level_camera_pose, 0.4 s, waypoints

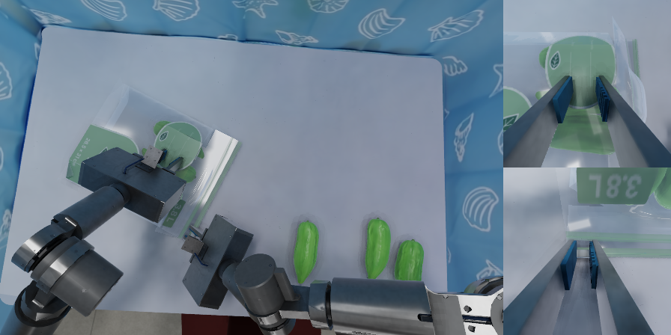R -110 619 -80, -52 81 25, 44 0 90, 15. L -153 567 84, 22 86 46, 90 0 -44, 29. Camera 637, 4 99 12, 100 -4 0
R473655230448581525544500590015 L462642271522586546590500456029

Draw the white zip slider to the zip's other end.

R476655236448581526545499590000 L462642271522586546590500456030
